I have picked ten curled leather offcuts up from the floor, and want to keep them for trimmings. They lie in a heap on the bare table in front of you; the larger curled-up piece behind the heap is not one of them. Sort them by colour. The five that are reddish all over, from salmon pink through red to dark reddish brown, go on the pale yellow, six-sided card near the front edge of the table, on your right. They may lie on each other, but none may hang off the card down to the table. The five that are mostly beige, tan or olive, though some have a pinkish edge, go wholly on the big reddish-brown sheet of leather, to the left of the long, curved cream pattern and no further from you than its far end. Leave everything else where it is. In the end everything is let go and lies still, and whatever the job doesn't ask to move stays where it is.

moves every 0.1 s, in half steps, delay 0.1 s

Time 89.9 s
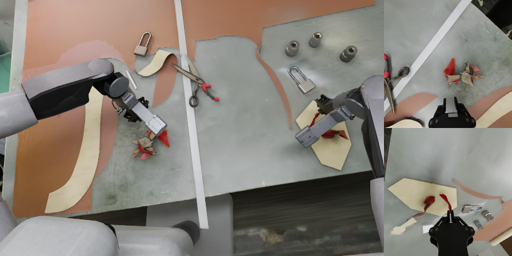C572 R578698318501596527439479577003e575624223 L434701322500600501432501427025e373600280

R503512497 L507502499
R502506499
hold
hold
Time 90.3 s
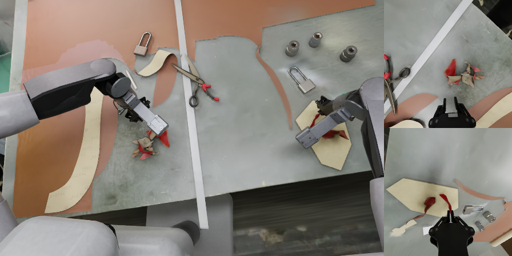C572 R579700318501596527439479577003e575624223 L434701322500600501432501427025e374600280

hold
R500492500500500500523 L508510491497512500500
R499482498500500500523 L516518481497526500500
R496470498500500500517 L517528480500526500500
R493464501 L514532483500520500500
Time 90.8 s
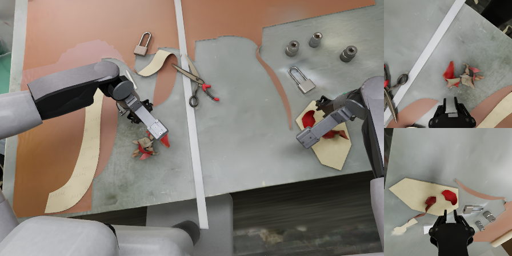C572 R579698317502597526439480577023e575624222 L437704320500600501425501434025e375601281

R487462500 L505530488498512501500
R482466500 L500522494
R483472501 L499516498
R491482502 L497510500
